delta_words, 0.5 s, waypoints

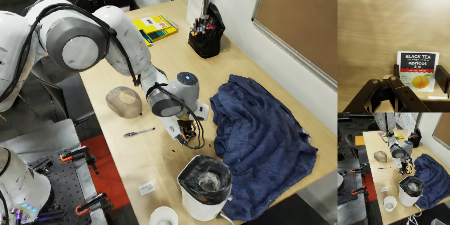R 63 895 591, 0 100 1, -51 0 86, 55. Camera 904, 0 78 63, 100 0 0

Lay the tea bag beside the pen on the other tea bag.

R up 26 tipaway 0 close 10
